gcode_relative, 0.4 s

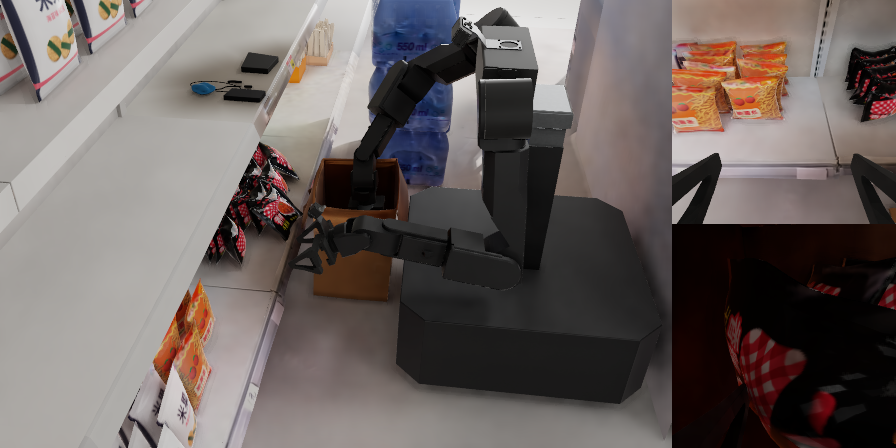R 307 -185 161, -10 1 -99, 99 -1 -10, 47. L 437 232 363, 91 1 -41, 0 -100 -1, 100. Camera 155 1563 1371, 12 -82 -56, -99 -14 0

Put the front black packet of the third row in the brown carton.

T1 G91 G1 X-0.5 Y-0.1 Z-10.5 A0.0 B0.0 C0.0 S44.1
T2 G91 G1 X0.0 Y0.0 Z0.0 A0.0 B0.0 C0.0 S99.4
